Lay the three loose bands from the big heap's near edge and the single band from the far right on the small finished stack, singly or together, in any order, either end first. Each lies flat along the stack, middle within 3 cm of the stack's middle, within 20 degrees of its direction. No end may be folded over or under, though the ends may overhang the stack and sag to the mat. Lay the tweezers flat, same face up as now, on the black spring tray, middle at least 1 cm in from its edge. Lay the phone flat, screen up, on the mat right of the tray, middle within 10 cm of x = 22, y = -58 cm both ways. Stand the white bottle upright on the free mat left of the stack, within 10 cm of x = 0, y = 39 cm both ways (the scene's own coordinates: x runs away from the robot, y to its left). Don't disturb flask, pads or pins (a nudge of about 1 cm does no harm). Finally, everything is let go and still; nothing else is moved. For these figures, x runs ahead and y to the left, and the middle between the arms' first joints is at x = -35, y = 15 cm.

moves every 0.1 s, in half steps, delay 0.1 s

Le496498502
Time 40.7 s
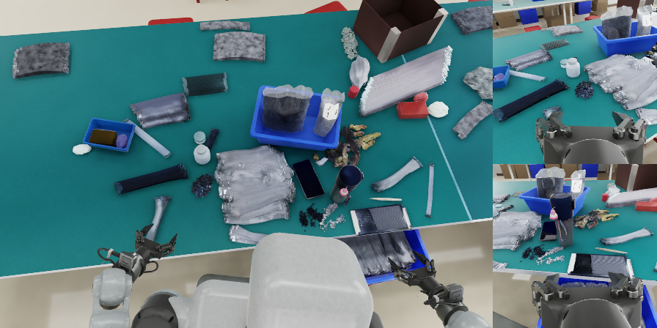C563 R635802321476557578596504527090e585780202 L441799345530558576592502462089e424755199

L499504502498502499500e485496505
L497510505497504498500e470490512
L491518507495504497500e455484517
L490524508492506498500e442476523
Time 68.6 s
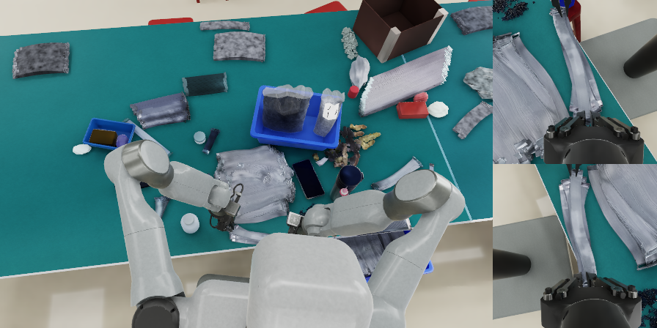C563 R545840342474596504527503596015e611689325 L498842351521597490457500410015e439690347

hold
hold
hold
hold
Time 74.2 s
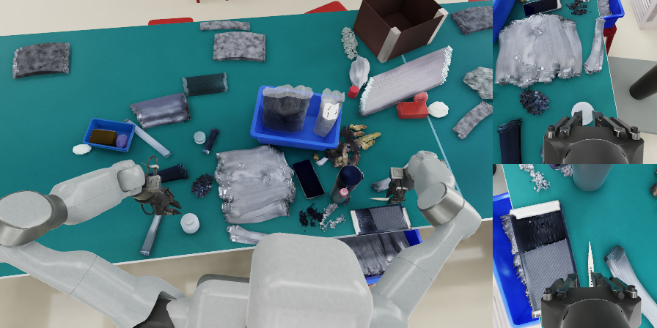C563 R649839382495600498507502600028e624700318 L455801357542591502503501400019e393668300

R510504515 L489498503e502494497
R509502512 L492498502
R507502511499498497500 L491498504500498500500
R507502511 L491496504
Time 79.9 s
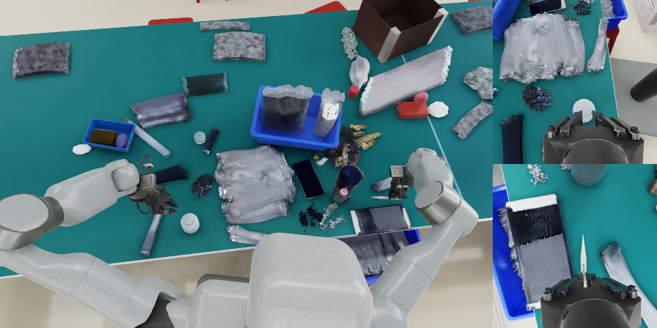C563 R650837382498600498504502600008e623699318 L452800358543590503506500400019e393668298

R481494442
R483500450
R485504454
R488502462
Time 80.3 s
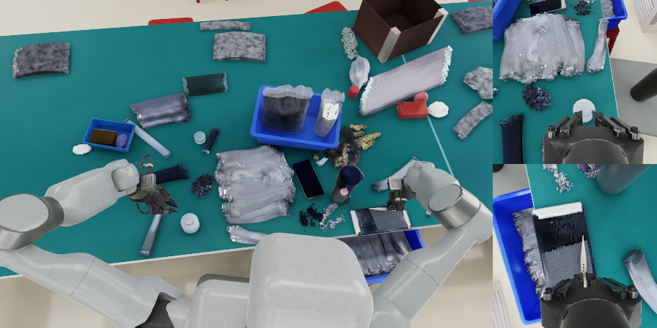C563 R646837371498600498504502600008e627691313 L452800358543590503506500400019e393668298

R493500477
R498508487
R503514495
R501518494
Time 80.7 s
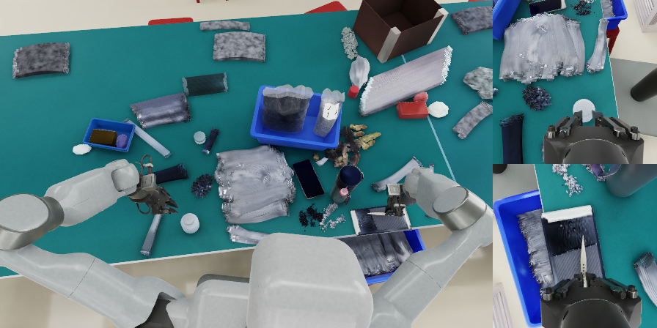C563 R644838367497600498504502600008e628689312 L452800358543590503506500400019e393668298

R502516497
R502512501
R502510501
R502510501
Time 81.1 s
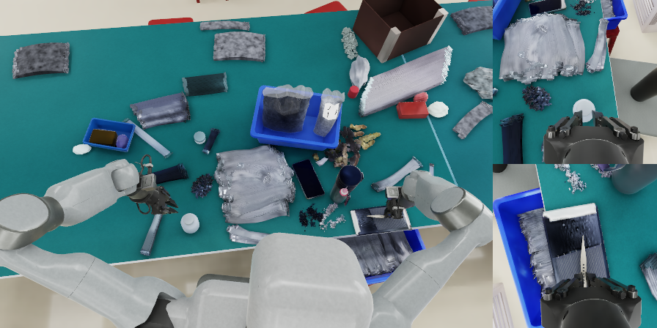C563 R644842366497600498504503600008e628691312 L452800358543590503506500400019e393668298

R502510501
R501508503
R501502503
hold
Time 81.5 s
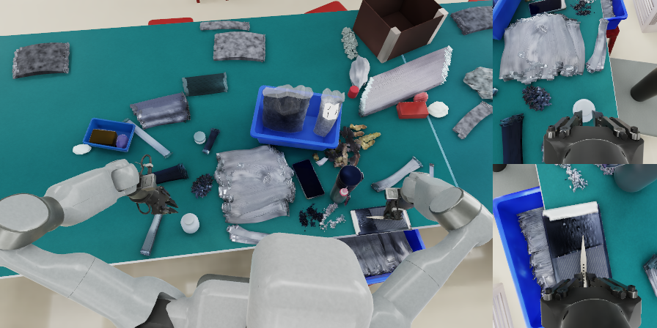C563 R644843365497600497504503600008e628692313 L452800358543590503506500400019e393668298

R500498504
R500498504
R500498504
R500498504
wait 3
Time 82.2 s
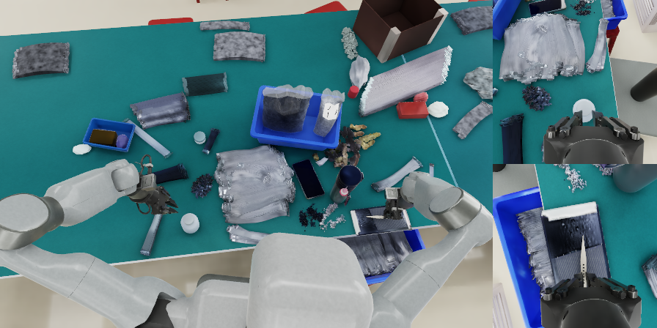C563 R644843366498600498504502600008e628693313 L452800358543590503506500400019e393668298

hold
R500500500499500502532
R500500500499500502532
R501502498500500500526
R499502497500500500509
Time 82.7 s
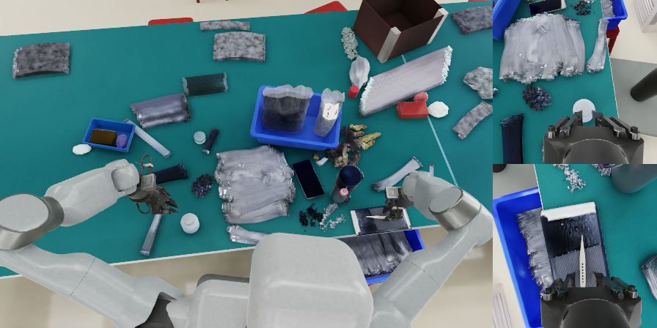C563 R644843366497600498504502600035e628693313 L452800358543590503506500400019e393668298

hold
hold
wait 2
R510464499
R517428499
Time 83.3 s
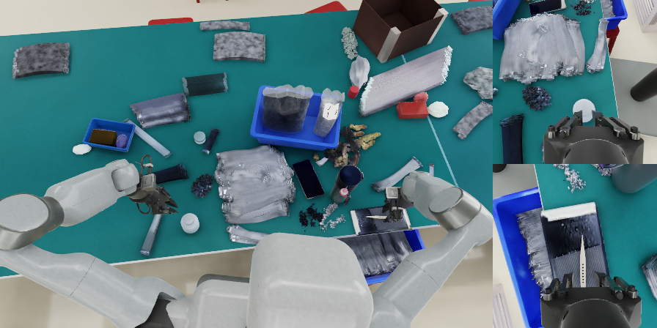C563 R644842366497600497504503600040e628692312 L452800358543590503506500400019e393668298

R525438508502516504500
R524468510507532509500
R536488503507538509500
R540490503506540510500
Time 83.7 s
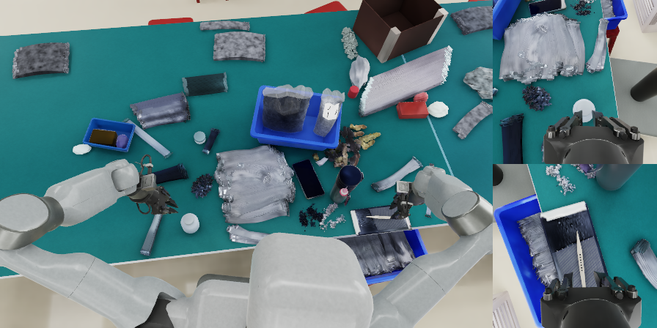C563 R648833366493600499518502598040e631688307 L452800358543590503506500400019e393668298

R544490508507540511500e534522462
R547492507507538511500e533524464
R547494503506538510500
R547494503506538510500
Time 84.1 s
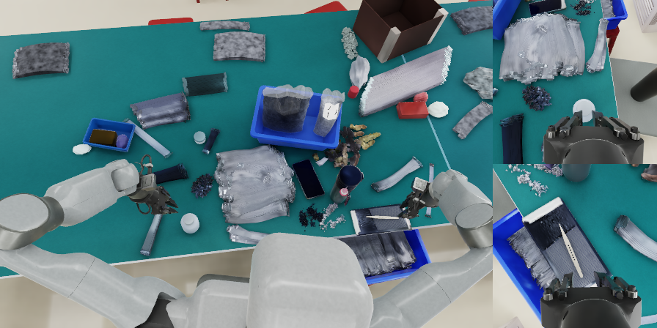C563 R656831367486599507544500590040e637691300 L452800358543590503506500400019e393668298

R544496505506538510500
R545498506506540510500
R543500510506538510500
R543500510506538510500
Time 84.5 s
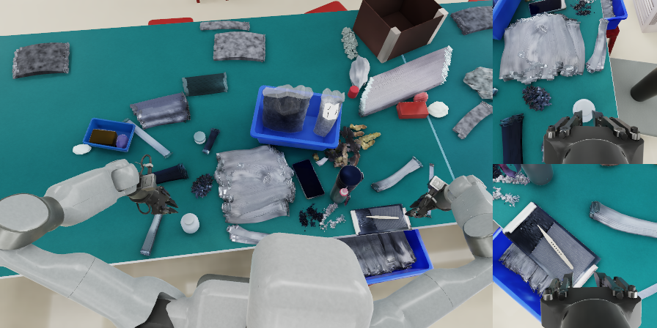C563 R665831368481597515567502574040e641695296 L452800358543590503506500400019e393668298

R545502511505538508500
R545504511506538506500
R542506516507540504500
R542508516506540501500
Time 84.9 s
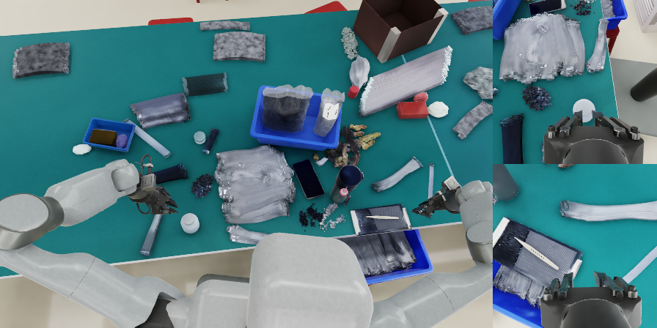C563 R673831371481595524585503553040e643700293 L452800358543590503506500400019e393668298

R540508519507538500500
R539508521506538501500
R538512523506538501500
R539514524507538500500
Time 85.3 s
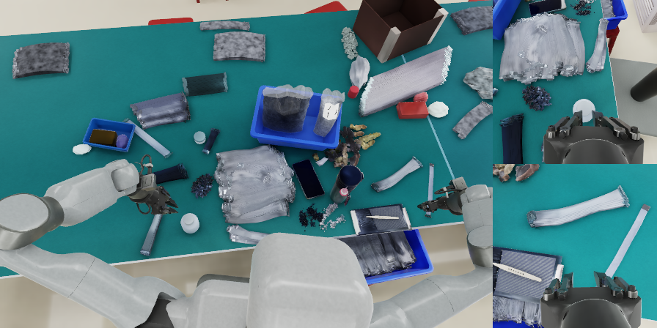C563 R681833375489594533596502527040e645703292 L452800358543590503506500400019e393668298

R535516523506538501500
R537516524504538500500
R521510515503522499500
R513508517502518501500
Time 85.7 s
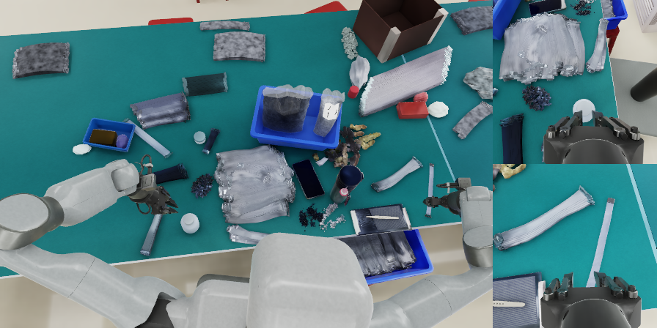C563 R688836379498592538600502501040e644708293 L452800358543590503506500400019e393668298

R521508520503524502500
R521510520504522500500
R511506509503512499500
R508504510501510498500
